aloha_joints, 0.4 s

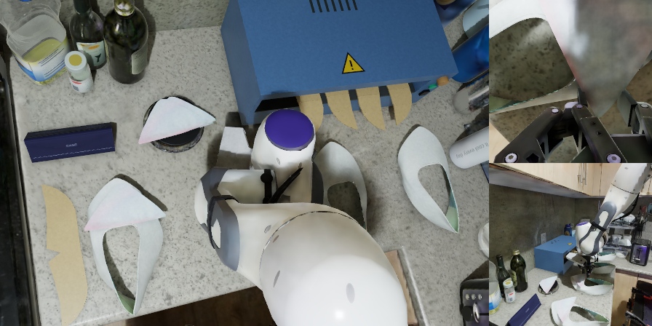R joints 30 24 -32 -135 5 153 100, 496 -56 58, -5 -16 -99, 96 -26 -1, 37. Camera 301 203 953, 27 -23 -94, -6 -97 22
[0.527, 0.413, -0.554, -2.363, 0.094, 2.674, 1.741, 0.42]

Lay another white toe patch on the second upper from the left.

[0.500, 0.425, -0.536, -2.358, 0.133, 2.706, 1.702, 0.00]
